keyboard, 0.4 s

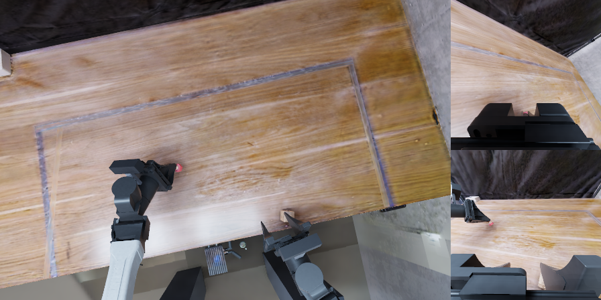R 134 856 -70, -35 38 85, 93 8 35, 67. L -158 900 82, 31 50 81, 86 -52 -1, 9. Camera 959, 0 99 15, 100 0 0

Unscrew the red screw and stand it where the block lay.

R> d17 f24 s16 k4 e12 l2 x1 L> a18 f18 w9 i3 q1 j20 x9
